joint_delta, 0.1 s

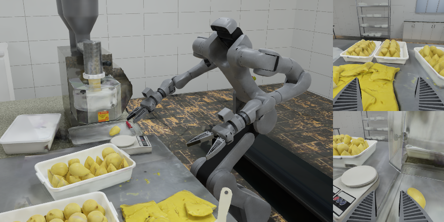R joints -124 -25 39 -117 40 7 29, 308 -445 102, 88 20 -43, 21 -98 -1, 51. L joints 127 -5 -8 -162 -6 16 -6, 349 265 212, 94 1 -35, 2 -100 1, 119. Base. Camera 1144 1319 865, -49 -80 -34, -85 52 0

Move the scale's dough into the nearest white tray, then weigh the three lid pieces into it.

R563448514646519532597501 B500500500
